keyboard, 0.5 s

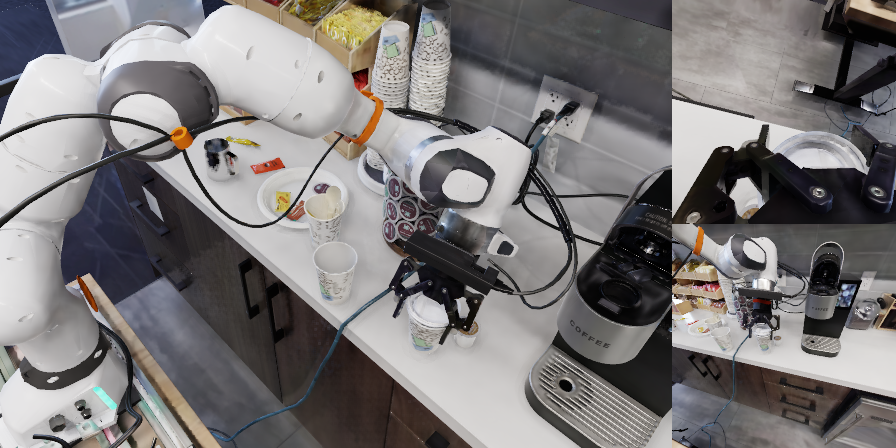R 138 728 510, -33 87 -36, -83 -9 55, 82. Camera 863, 0 69 72, 100 0 0

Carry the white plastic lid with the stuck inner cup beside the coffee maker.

> x10
